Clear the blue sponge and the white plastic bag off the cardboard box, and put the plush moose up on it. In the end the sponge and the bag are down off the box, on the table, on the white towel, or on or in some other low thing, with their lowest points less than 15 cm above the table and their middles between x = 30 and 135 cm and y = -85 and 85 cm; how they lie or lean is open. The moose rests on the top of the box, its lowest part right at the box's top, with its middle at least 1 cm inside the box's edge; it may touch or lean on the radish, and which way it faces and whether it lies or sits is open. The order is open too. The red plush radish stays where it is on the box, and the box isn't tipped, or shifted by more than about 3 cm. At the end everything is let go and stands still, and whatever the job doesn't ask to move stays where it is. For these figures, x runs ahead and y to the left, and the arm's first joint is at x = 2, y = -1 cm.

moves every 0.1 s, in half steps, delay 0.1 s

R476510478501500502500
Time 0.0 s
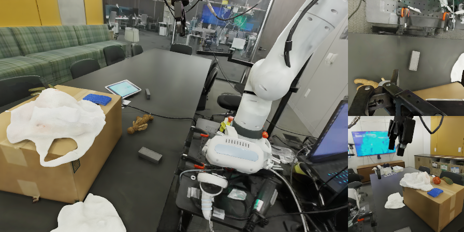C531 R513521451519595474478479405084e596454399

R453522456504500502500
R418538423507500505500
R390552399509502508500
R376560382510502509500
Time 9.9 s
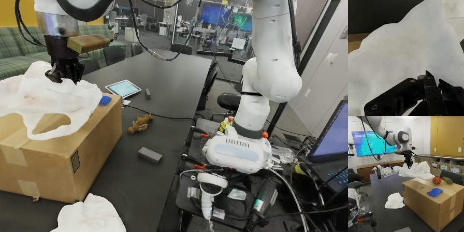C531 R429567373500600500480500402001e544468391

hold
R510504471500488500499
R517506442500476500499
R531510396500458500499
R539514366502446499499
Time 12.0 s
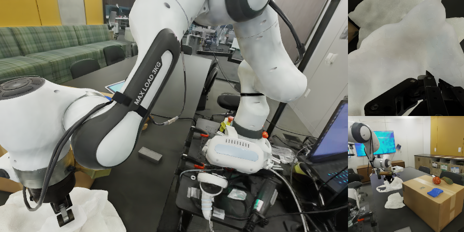C531 R452619307504600500564497423000e528489369

R472652485500502510499
R472630485500502510499
R472600485500502510499
R473580486503502510499
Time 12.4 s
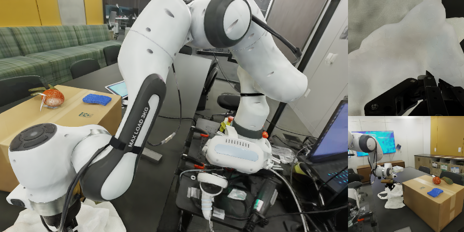C531 R452642307505600499564497423000e521502365

R473552486503502510499
R476534486503502510499
R480528491503502510499
R482528494502502509499
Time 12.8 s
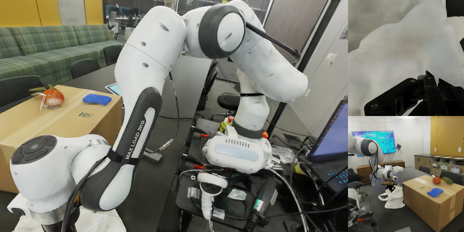C531 R450648306504600499563497423001e520508364

R483528496502502509499
R485528494502500509499
R488526495501500507499
R492524496
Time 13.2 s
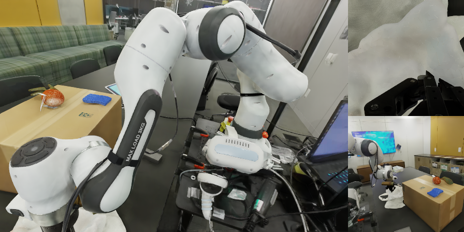C531 R449649306502600500563499422001e520509363

R494518499
R497510503
R500506503
R501506504
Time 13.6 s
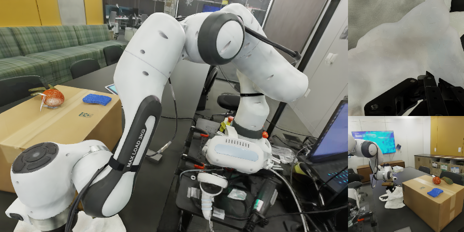C531 R448651305500600500563500422001e519511362

R503506503
R504506505
R504504505
R504504505
R504504505
R504504505
R504504505
R504504505
R504502505502500499540
R504502505502500499540
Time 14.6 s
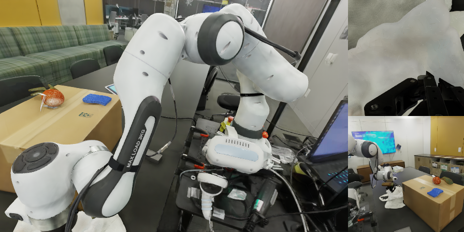C531 R448651305500600500563500422001e519511362

R504476505502500499540
R503446503500500500540
R501390502500500500540
R505344506500500500540
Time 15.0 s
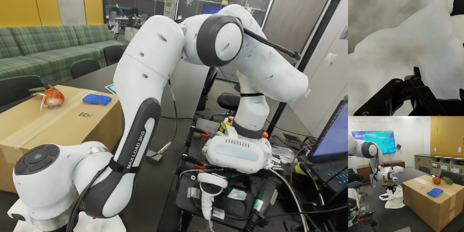C531 R448652305500600500563500422035e519510362

R531330547500498497540
R563334591502496493535
R594372638501490492526
R614410668502486490516
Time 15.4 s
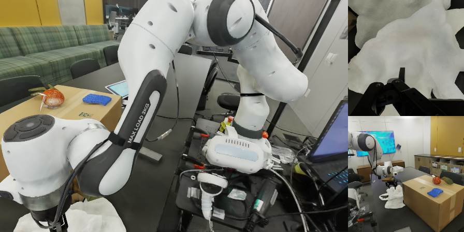C531 R445635309496600500563502422072e523499366

R617438681501482492507
R614454681498482494500
R603460677497480497500
R593460675497480497500
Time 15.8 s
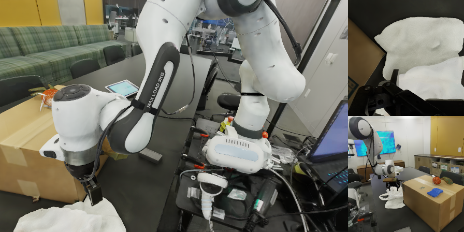C531 R455630335499600501568501426084e528485378

R582460674499480498500
R573460673499480498500
R565462672497480500500
R559466672498478501500
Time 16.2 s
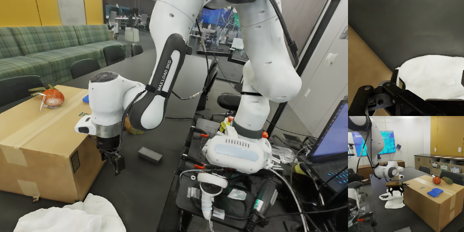C531 R462630362500600501573500432084e533478390

R555468670498478501500
R551472668498478501500
R547474666500480500500
R541474666500480500500
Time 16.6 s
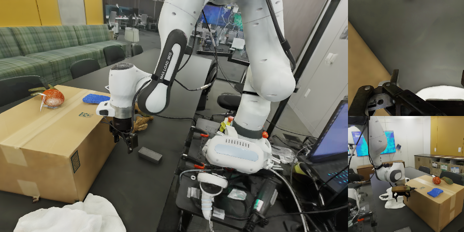C531 R466630389500600500579500438084e536475402

R537476664500480500500
R535478664498478501500
R532482663498478501500
R528486662498478501500
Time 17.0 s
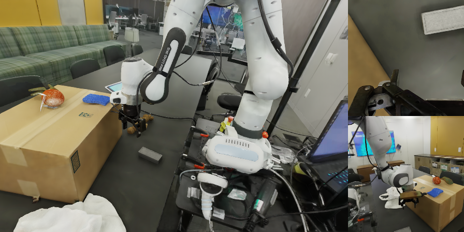C531 R470630416501600501583500445084e539474413

R518490659498480501500
R509498659498480501500
R501506658497480500500
R499514659497480497500
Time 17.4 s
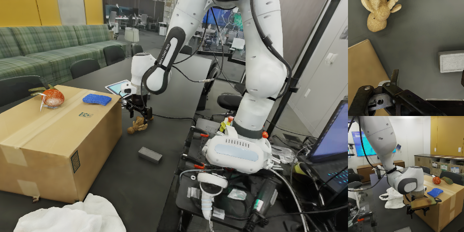C531 R472630442499600501588502452084e543476424

R492522660497480497500
R484526659496478495500
R479542647496482495500
R475558635496484495500
